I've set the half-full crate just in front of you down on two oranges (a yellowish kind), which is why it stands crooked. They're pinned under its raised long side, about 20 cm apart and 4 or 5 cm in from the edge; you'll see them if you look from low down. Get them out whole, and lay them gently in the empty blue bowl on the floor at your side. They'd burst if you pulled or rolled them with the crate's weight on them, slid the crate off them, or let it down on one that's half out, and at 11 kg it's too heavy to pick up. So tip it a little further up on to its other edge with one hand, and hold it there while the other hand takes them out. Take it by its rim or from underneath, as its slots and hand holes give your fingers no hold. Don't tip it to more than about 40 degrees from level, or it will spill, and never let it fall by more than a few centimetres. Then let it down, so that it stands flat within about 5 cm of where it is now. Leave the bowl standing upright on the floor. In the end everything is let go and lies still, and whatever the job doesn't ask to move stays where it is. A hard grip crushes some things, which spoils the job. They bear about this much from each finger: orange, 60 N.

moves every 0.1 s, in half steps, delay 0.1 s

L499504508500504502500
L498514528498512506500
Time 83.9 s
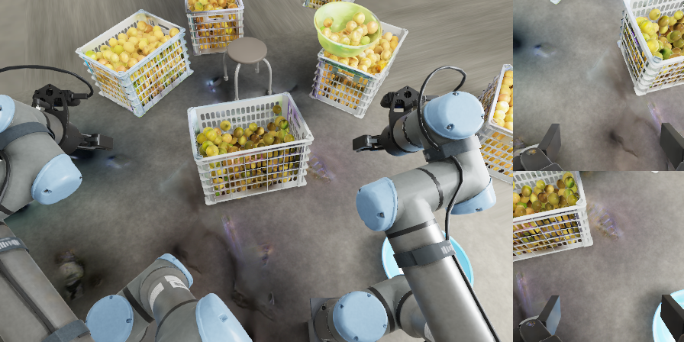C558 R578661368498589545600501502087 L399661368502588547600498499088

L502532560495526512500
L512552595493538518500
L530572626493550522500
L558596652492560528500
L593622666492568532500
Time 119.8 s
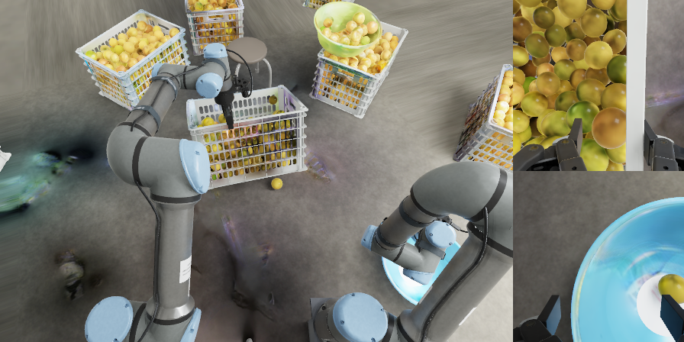C558 R656783358524590536574507434087 L477739456511598487522484404052

L497496508
L497496508
L497496508
R497502514500498498500 L497496508
R485510553502490496500 L497496508
R463522610507480490500 L497496508
R433534664513468487500 L497496508
R395546702517460483500 L497496508
R349558723521452483500 L497496508
R301570728525448484500 L497496508
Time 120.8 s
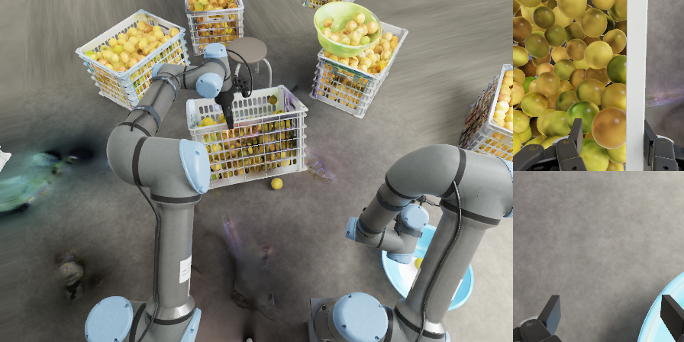C558 R638791394522583550589504454087 L477739456511598487522484404052

R358550643517466489500 L497496508
R331556627519464491500 L497496508
R290564619523460491500 L497496508
R309558606518462493500 L497496508
R303558571518466495500 L497496508
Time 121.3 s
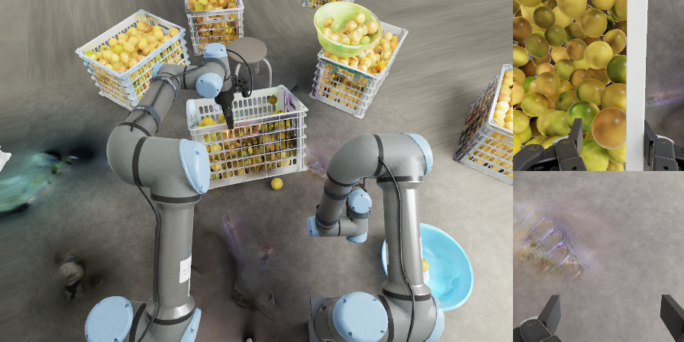C558 R594805427509572569599501486087 L477739456511598487522484404052

R282562552522462497500 L497496508
R301556543520466497500 L497496508
R323554515516470499500 L497496508
R324552497516472501500 L497496508
R280566486522464501500 L497496508
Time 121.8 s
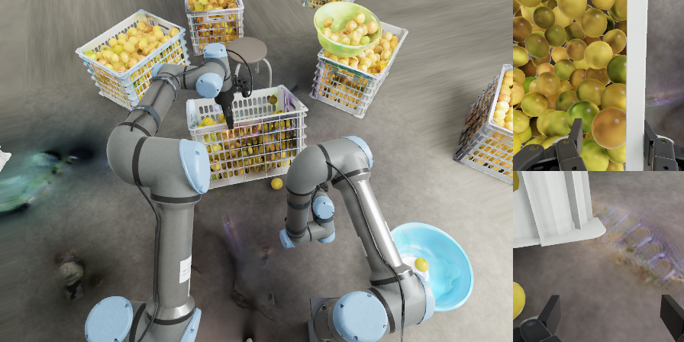C558 R552817434491561579599500511087 L477739456511598487522484404052

R339550474516474503500 L497496508
R401532478510484501500 L497496508
R457514489504492500500 L497496508
R490504495 L497496508
L497496508
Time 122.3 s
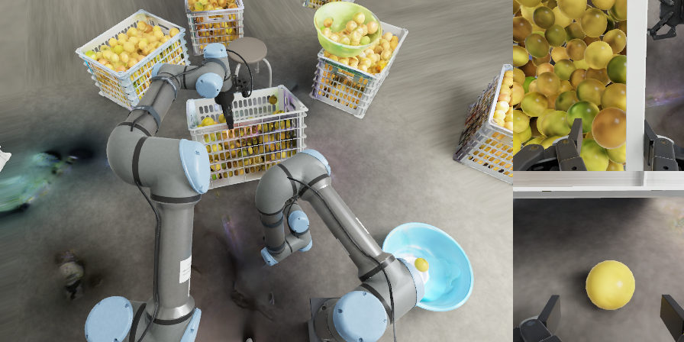C558 R531823431481554582597499523087 L477739456511598487522484404052

L497496508
L497496508
L497496508
L497496508
L497496508
L497496508
R497506508 L497496508
R497510516 L497496508
R495514522 L497496508
R495514522 L497496508
R495514522 L497496508
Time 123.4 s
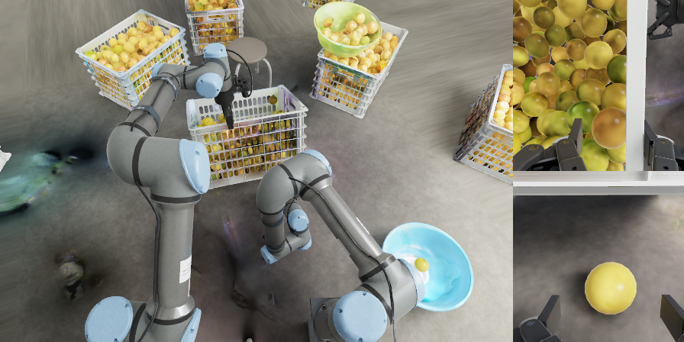C558 R530825433481554582597500523087 L477739456511598487522484404052

R495514522 L497496508
R497514522 L497496508
R495514522 L497496508
R496514524 L497496508
R495514522 L497496508
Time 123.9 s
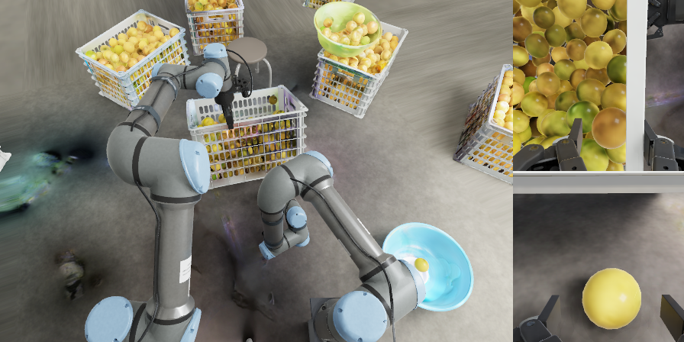C558 R529828438481554582597500523087 L477739456511598487522484404052

R495514522 L497496508
R495516522 L497496508
R497510516500500500460 L497496508
R499504508500500500460 L497496508
R498500500500500500460 L497496508
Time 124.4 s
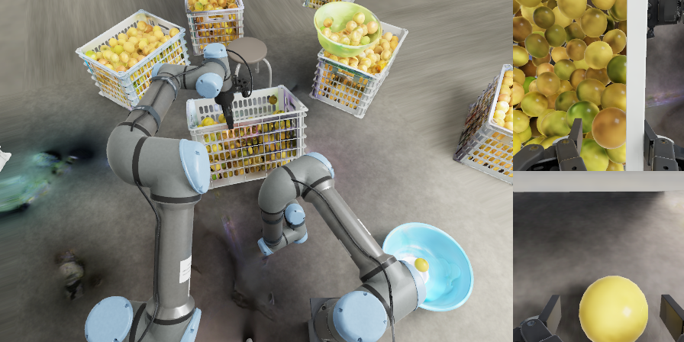C558 R528831442481554582597500523071 L477739456511598487522484404052

R498500500500500500460 L497496508
R498500500500500500460 L497496508
R500500500500500500460 L497496508
R500500500500500500460 L497496508
R500500500500500500460 L497496508
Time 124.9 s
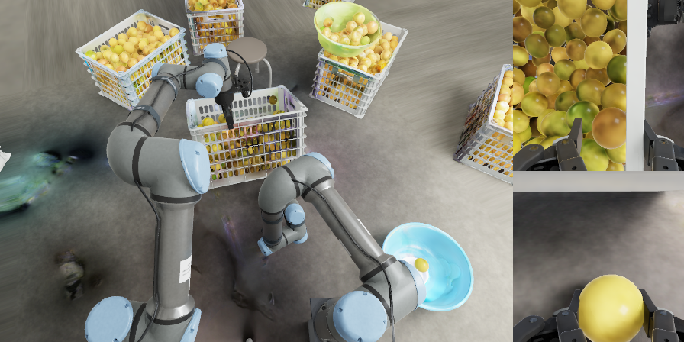C558 R528831442481554582597499523051 L477739456511598487522484404052

L497496508
L497496508
L497496508
L497496508
R503480482 L497496508
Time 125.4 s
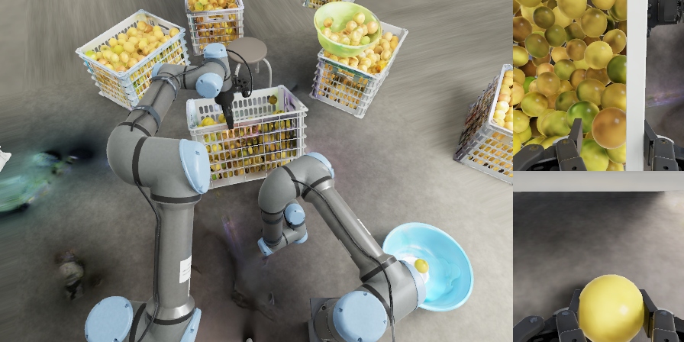C558 R528831442481554582597499523051 L477739456511598487522484404052

R508460466 L497496508
R526430440496500500490 L497496508
R539418428492500499490 L497496508
R557414420486500497490 L497496508
R567420422482502497490 L497496508
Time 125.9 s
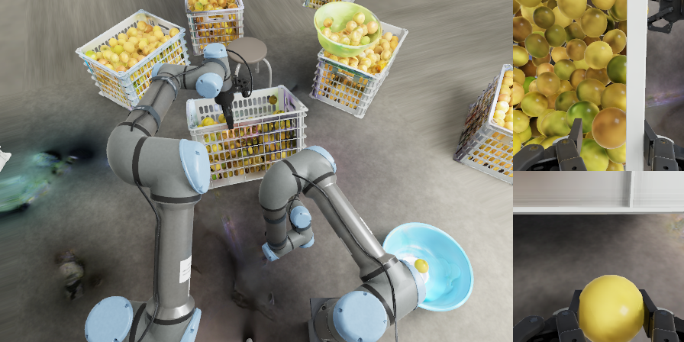C558 R535818429481559579597500524051 L477739456511598487522484404052

R575422425480502497490 L497496508
R575424423480500497490 L497496508
R577424425480500495490 L497496508
R577426423480500495490 L497496508
R577424423480500495490 L497496508
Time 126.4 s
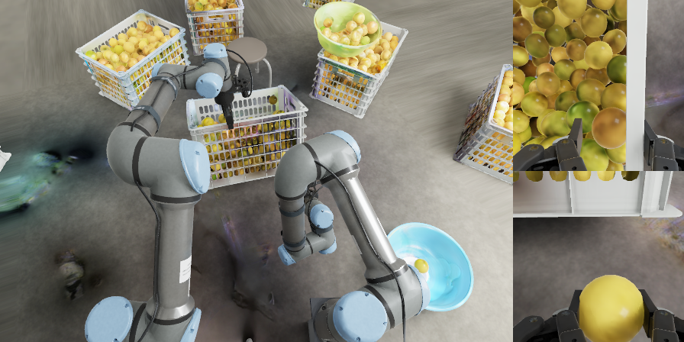C558 R552801411484571568597500523051 L477739456511598487522484404052

R575424423480500495490 L497496508
R575424423480500495490 L497496508
R575424423480500495490 L497496508
R577424423480500497490 L497496508
R575424423480500497490 L497496508
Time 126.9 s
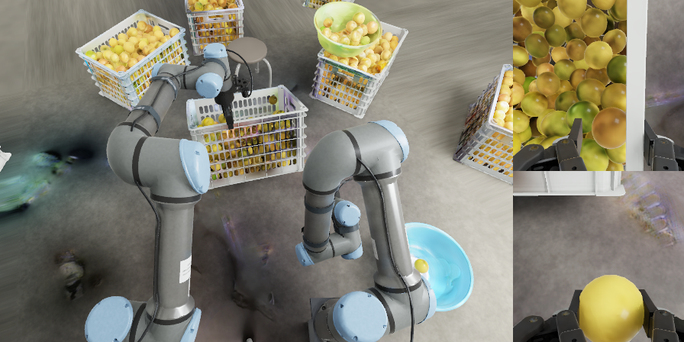C558 R569784393487582556597500523051 L477739456511598487522484404052

R562438436482500497490 L497496508
R549450449486500497490 L497496508
R526474476494500498490 L497496508
R513488489 L497496508
L497496508
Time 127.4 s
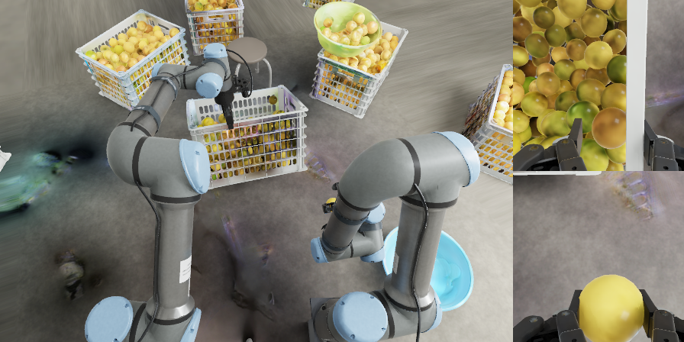C558 R578774384489587549597500523051 L477739456511598487522484404052

L497496508
L497496508
L497496508
L497496508
L497496508
R514504499498504500490 L497496508
R552514495496518500490 L497496508
R607530487492540501490 L497496508
R662544472490560503490 L497496508
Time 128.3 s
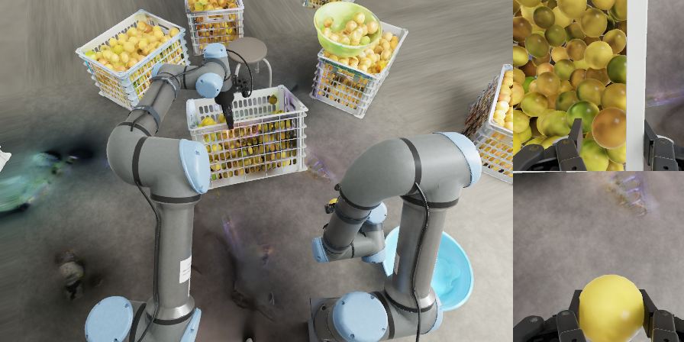C558 R587777382493588548599500513051 L477739456511598487522484404052

R702556449488574505490 L497496508
R726564418486584505490 L497496508
R732570385486592505490 L497496508
R722570358486592505490 L497496508
R701570339488590505490 L497496508
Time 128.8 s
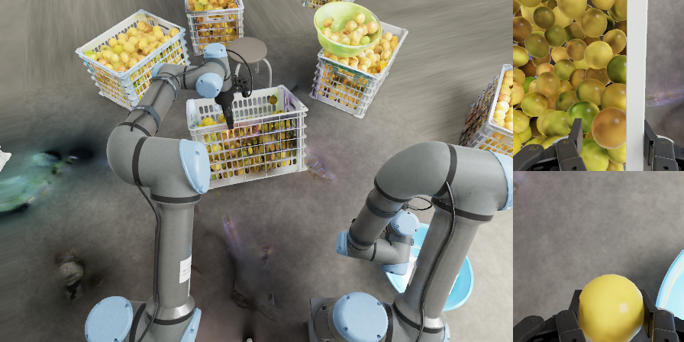C558 R635791363517592534587502450051 L477739456511598487522484404052

R669564335488582507490 L497496508
R630556342492572505490 L497496508
R593542370494556506490 L497496508
R554528415496536502490 L497496508
R524512463498516502490 L497496508
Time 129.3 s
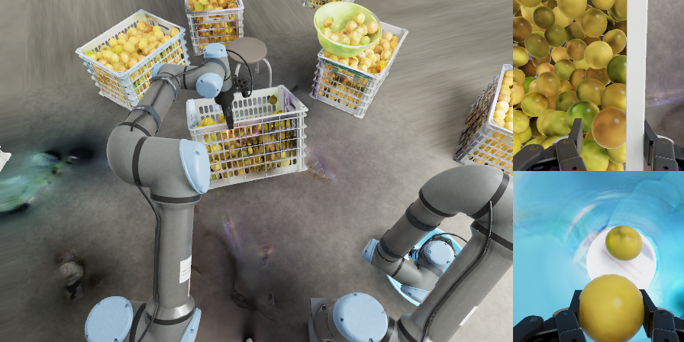C558 R663802331527595516550500414051 L477739456511598487522484404052

R507504492 L497496508
L497496508
L497496508
L497496508
L497496508
L497496508
L497496508
L497496508
R500510500 L497496508
R500520500 L497496508
R500530500 L497496508
